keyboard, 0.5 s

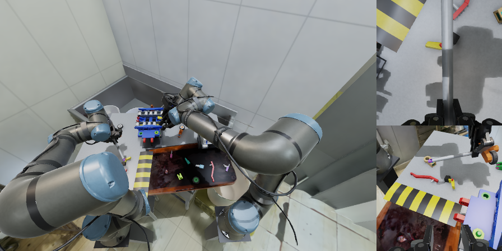R -137 669 541, -61 73 -30, -42 2 91, 38. L -442 792 512, -3 100 1, -81 -2 -58, 13. Camera 951, 2 77 63, 100 -2 0

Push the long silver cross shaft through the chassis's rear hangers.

R> a1 f4 s2 x1 L> d101 r47 s11 e53 l1 x13
